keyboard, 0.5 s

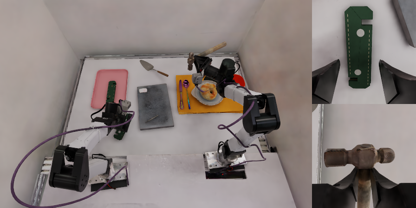R 195 682 651, -80 6 59, -1 -100 9, 20. L -207 901 373, 19 85 49, 93 0 -36, 70. Camera 954, -2 87 49, 100 2 0

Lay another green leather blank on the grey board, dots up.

R> x20 L> f15
